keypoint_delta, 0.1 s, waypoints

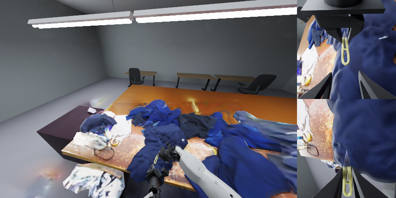R 91 771 369, -53 79 30, 69 61 -39, 16. L 52 754 273, 10 46 88, 68 62 -39, 46. Base. Camera 943, 0 51 86, 100 -1 0

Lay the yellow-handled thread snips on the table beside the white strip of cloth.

R500500501511510491489490505 L500502502497498502503504499 B499500500
